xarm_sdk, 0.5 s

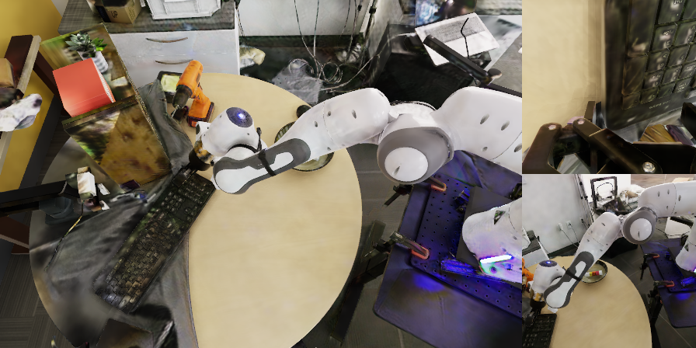R 853 167 28, 48 33 -82, 1 93 38, 87. Camera 431 450 915, 21 -41 -89, -89 -45 0
arm.set_servo_cartesian([852.8, 167.0, 28.4, 155.2, 25.9, 167.8])
arm.set_gripper_position(848)

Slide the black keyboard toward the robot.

arm.set_servo_cartesian([827.2, 183.3, 26.6, 157.2, 17.2, 172.2])
arm.set_gripper_position(850)
